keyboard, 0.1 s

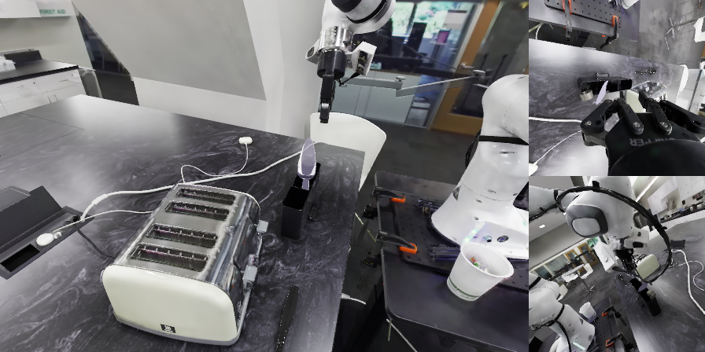R 173 254 663, -10 83 -54, -28 -55 -79, 39. Camera 550, 2 56 83, 100 -4 0

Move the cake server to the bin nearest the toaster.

> a1 f5 w12 k1
